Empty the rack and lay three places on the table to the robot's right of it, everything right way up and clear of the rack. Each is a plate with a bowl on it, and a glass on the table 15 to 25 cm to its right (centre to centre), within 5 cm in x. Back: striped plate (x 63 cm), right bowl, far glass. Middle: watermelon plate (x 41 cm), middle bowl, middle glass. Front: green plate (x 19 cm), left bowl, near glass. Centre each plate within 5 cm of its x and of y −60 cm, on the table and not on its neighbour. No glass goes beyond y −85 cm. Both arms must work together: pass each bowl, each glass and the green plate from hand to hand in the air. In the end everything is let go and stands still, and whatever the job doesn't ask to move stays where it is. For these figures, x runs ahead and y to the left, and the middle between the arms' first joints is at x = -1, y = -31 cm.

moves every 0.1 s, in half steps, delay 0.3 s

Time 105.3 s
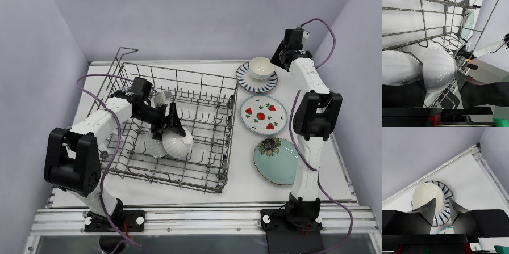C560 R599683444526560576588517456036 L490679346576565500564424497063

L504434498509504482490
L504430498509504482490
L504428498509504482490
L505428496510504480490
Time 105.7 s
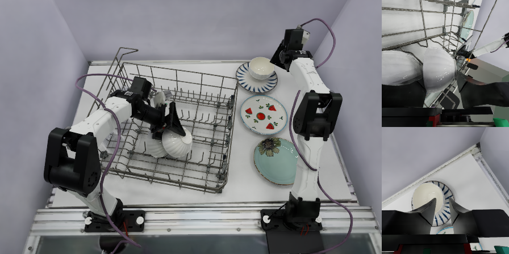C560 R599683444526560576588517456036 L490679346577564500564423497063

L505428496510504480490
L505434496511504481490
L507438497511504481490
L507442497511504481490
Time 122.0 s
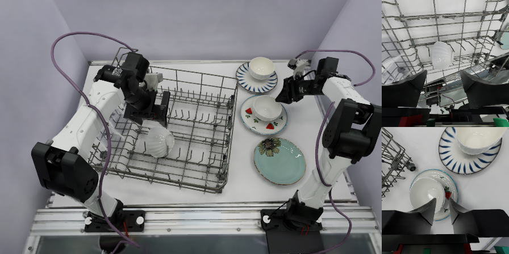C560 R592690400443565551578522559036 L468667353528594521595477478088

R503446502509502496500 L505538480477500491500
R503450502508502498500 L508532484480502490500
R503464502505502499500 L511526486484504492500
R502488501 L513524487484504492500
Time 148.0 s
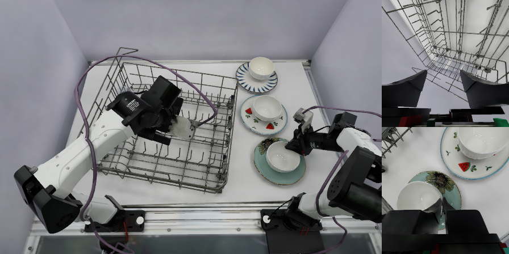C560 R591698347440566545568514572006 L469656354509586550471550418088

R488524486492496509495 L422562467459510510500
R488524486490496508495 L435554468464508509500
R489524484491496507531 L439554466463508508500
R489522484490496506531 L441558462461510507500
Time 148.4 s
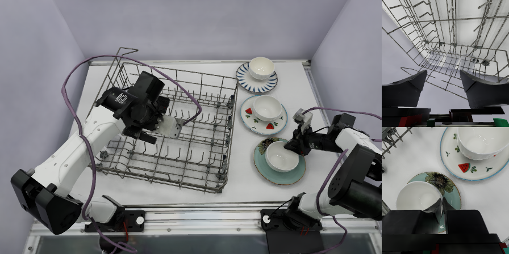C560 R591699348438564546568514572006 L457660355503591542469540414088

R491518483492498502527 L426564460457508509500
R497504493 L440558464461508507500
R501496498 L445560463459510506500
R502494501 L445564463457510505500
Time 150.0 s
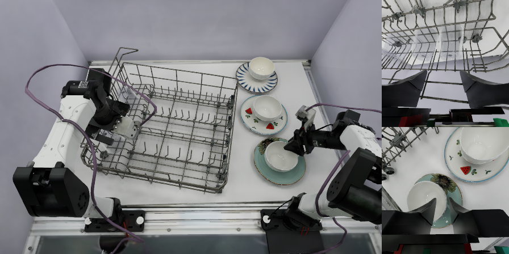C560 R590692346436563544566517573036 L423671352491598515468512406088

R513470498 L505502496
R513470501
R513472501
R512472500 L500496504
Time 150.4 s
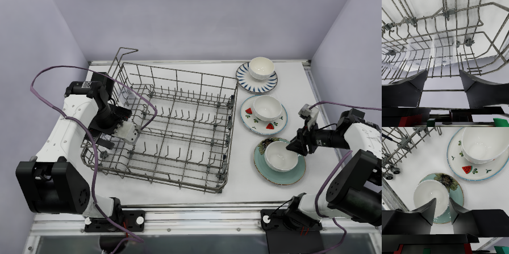C560 R591688345435564542566519573036 L424674349493600507466504406088

R513472501 L500496504
R512478500 L498496503
R511484502 L498496503
R508488502 L498496503
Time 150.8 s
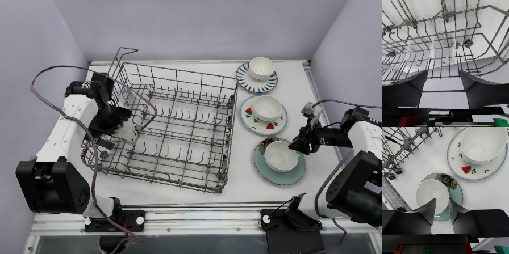C560 R591685344435564542566519573036 L424675348494600506466503406088

R509490505 L500496504
R510490506 L500496504
R510490506 L500496504
R509492505 L498496503
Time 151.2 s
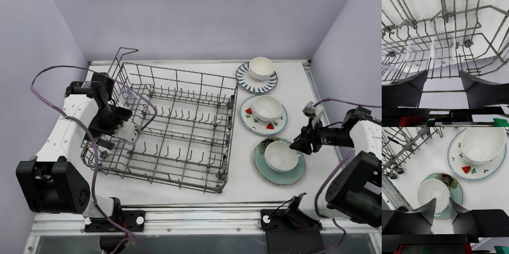C560 R592684344435564542566519573036 L424675348494600506466503406088

R505496503 L500496504
L500496504
L501496503
L499496502
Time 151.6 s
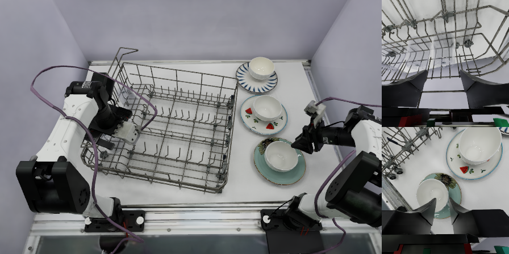C560 R593683344436564543567518572036 L424675348494600506466503406088

L499498502
hold
L501516503
L502532501
L502552501497500501500
L502572497
L502574497495500501500
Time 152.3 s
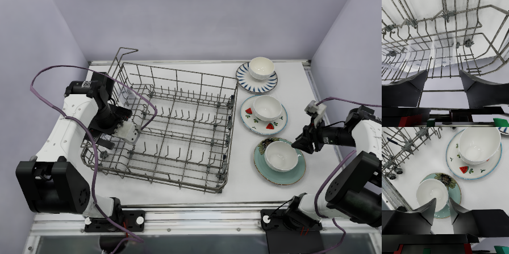C560 R593683344436564543567518572036 L424674349494600507466504406088

L503574499
L503552502
L503534502
L502520501500500500460
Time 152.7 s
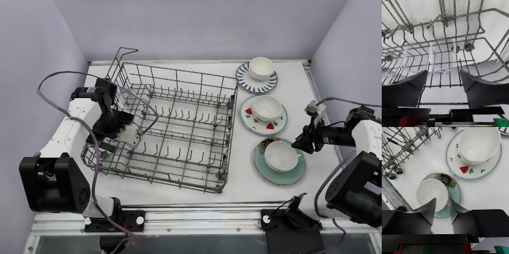C560 R593683344436564543567518572036 L424682348494600504466502406088

L502518497497500501460
L501518491496500500471
L502516492496500500478
L502516492496500500478
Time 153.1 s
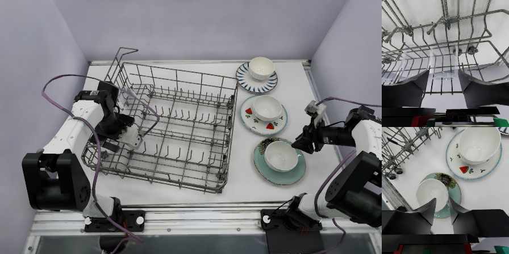C560 R593683344436564543567518572036 L424685350494600505466503406074

L502516492496500500478
L505496491
L508478491
L515448490
L521420492
L519418495
L521412492503500495490
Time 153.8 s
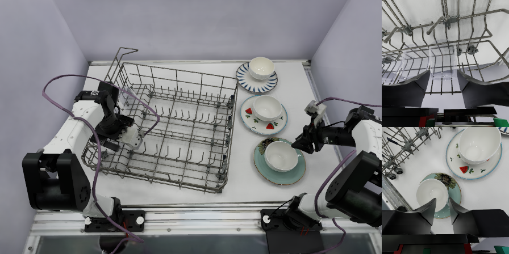C560 R593683344436564543567518572036 L424685349494600505466502406071

L527412486503504490490
L529400487506504490490
L529396494517510482490
L531402500528516477490
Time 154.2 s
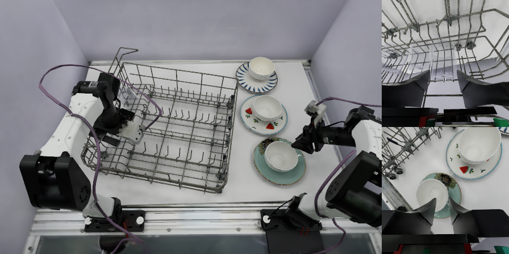C560 R593683344436564543567518572036 L427676350494600506466503406071

R487480506498502503500 L543418507533522468490
R475462511496504507500 L557426518540526464490
R450452517491510515500 L567438528539526463490
R426448519486514524500 L572450539538524464490
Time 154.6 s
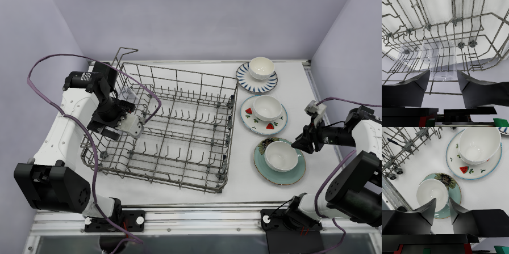C560 R593683344436564543567518572036 L431665351501599513463512408071

R410450518483520529500 L574460544535522465490
R436460518488518521500 L557470534527518474490
R438462521489520522540 L562472532527518474490
R435464524486522524540 L567468533530520474490
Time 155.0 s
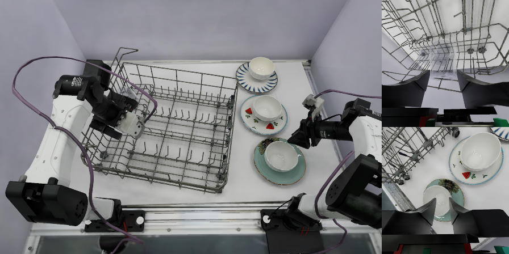C560 R586678346433561542567526570036 L439659354518595525458530414071

R419462526485522528540 L577466534533520468490
R435470519488518523515 L561462530530516474490
R438468521487520525510 L562458532533516473490
R436466525486522527500 L564454533534516471490
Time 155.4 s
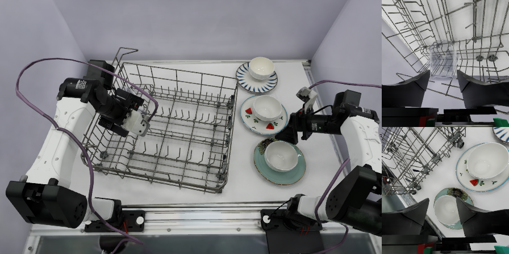C560 R576672349430557543568537563076 L446660357529591530457540419071

R421462527485522528500 L572454536536518468490
R438470521489518522500 L560454529531516472490
R442464526488520523500 L560448531535516469490
R442462531488524523500 L564442533536516468490
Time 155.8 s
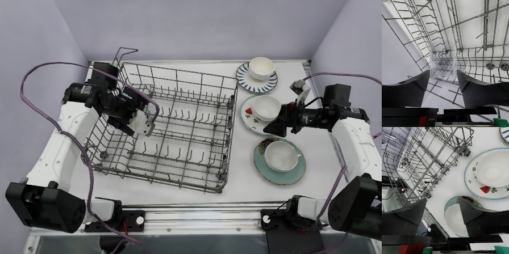C560 R566667352426551544567549555088 L453659361539585535456551426071

R433460530487524525500 L570442535539518465490
R423458531487528530500 L578436537541522462490
R426454535486532531500 L581434539545522459490
R439458536490532529500 L573430537541522462490
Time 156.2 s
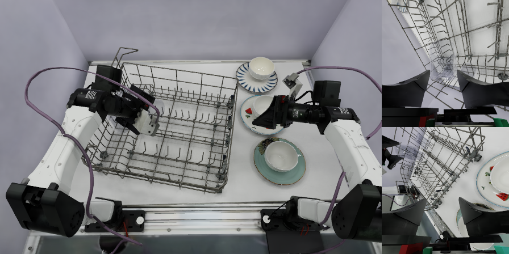C560 R556661354422545544563562547088 L460659364550577540458561433071

R437458539489534533500 L581424537545524459490
R433458542489536538500 L584418539550526455490
R446466535493532531500 L572426531543522463490
R441462537493532535500 L576422529545524459490
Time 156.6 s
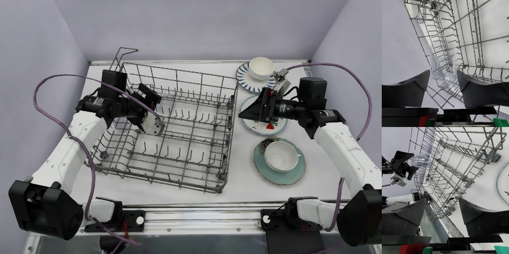C560 R544657356420539546557574536088 L469659368562566543462573443071

R438462542493536540500 L579414531549526457490
R425464539491538546500 L589418530552532452490
R418466540488540551500 L593420528553534450490
R423458543489542554500 L590416526556534449490
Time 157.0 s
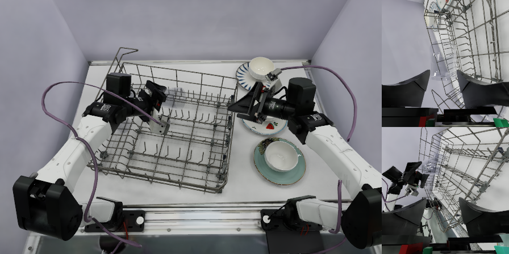C560 R534653358420532550548584524088 L478656372574550545469585456071

R434448544492544553500 L580408518557532452490
R455446541497540545500 L561404511551526461490
R467446536499536541500 L545404503547522468490
R475452534501534538500 L532410498541516474490
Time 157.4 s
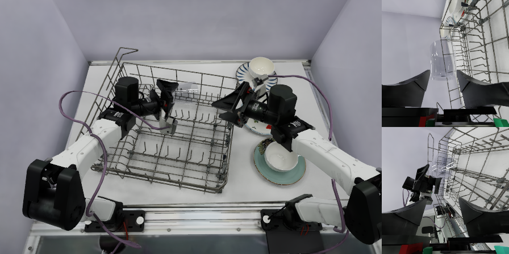C560 R520653359420523555533594509088 L489656376586529542482594471071

R475462530500530535500 L526424495534514478490
R478468524500526531500 L523440493528512484490
R487470522501524526500 L519446492524510487490
R498472520504522521500 L513452494521508489490
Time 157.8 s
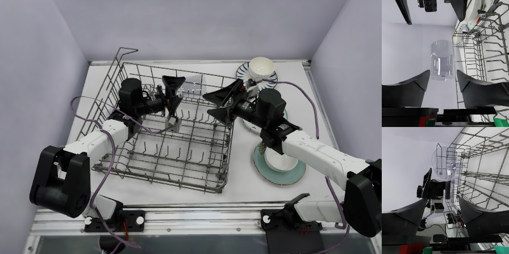C560 R512648362423514562519598502088 L495651378592512538493599486071

R497472517505520519500 L509458493517506491490
R495472516505520519500 L508462495516506493490
R491476515504520521500 L506464494515504495490
R491476515504520521500 L506464494513504494490
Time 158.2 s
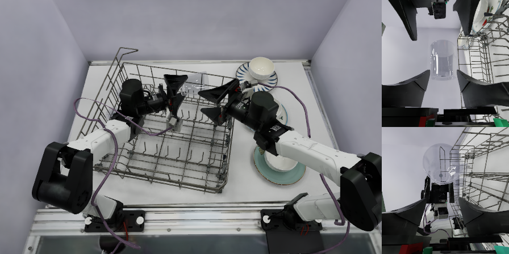C560 R508647363426511566512599497088 L497648378593507536496600491071

R495474516505518519500 L505468496512504496490
R503472514507516516500 L503472495509502496490
R507472511508514514500 L501480498507502497490
R508472510509514512500 L500484500
